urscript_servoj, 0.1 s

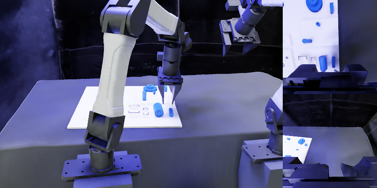R joints 0 73 71 -43 0 1, 330 -249 209, 70 0 -71, -1 -100 -1, 74. L joints -43 108 83 -57 -9 -32, 255 16 65, 20 1 -98, -18 -98 -5, 29. Camera -576 231 441, 92 -13 -38, -14 -99 0
servoj([-0.0036, 1.2742, 1.2311, -0.7482, -0.0046, 0.0106]) # right
rq_move(0) # right
servoj([-0.7496, 1.8854, 1.4461, -0.9897, -0.1492, -0.5536]) # left
rq_move(155) # left

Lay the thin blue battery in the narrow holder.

servoj([-0.7632, 1.8640, 1.4188, -0.9269, -0.1376, -0.5875]) # left
rq_move(154) # left
